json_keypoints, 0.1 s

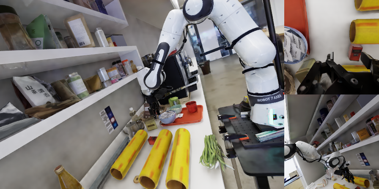R 578 -69 172, 5 0 -100, 9 100 0, 66. Camera 239 763 543, 41 -89 -20, -87 -32 -37
{"arm": {"points": [572.5, -69.4, 291.6, 574.1, -112.4, 171.5, 582.1, -26.5, 171.9]}}

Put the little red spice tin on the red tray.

{"arm": {"points": [630.8, -22.8, 263.3, 623.2, -65.7, 143.6, 638.4, 18.8, 143.1]}}
